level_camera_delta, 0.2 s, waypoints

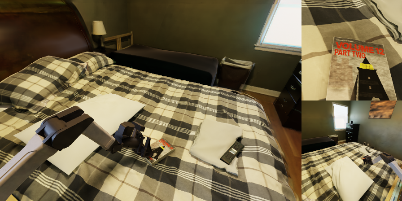R 13 674 539, 79 48 37, 55 -32 -77, 74. Camera 728, 2 54 84, 100 -5 0

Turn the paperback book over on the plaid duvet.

R501493502501500499500
